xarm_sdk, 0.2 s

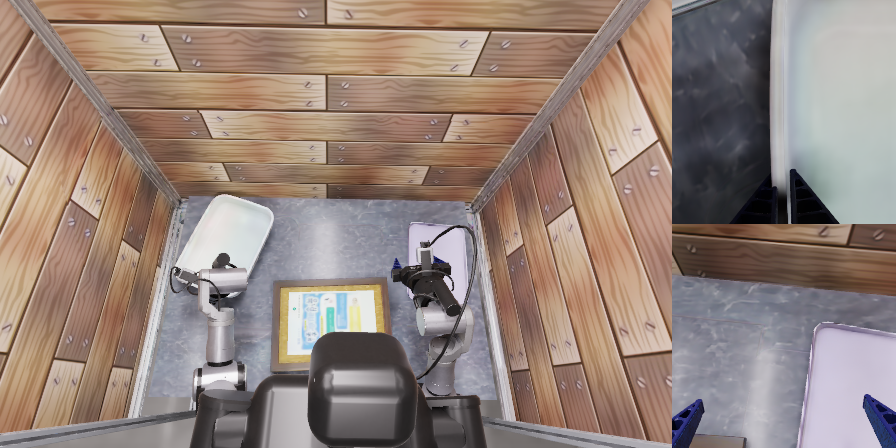R 439 -233 226, 81 9 -58, 14 -99 3, 103. L 369 421 68, 15 44 -89, 95 -32 0, 10. Camera 62 21 1270, 42 -1 -91, 1 -100 2
right.set_servo_cartesian([439.2, -232.5, 225.8, 177.0, -54.3, 10.2])
right.set_gripper_position(850)
left.set_servo_cartesian([369.1, 421.3, 67.8, 179.9, -27.4, 71.5])
left.set_gripper_position(80)

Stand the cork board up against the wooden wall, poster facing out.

left.set_servo_cartesian([365.8, 416.5, 67.8, 180.2, -27.0, 75.8])
left.set_gripper_position(0)
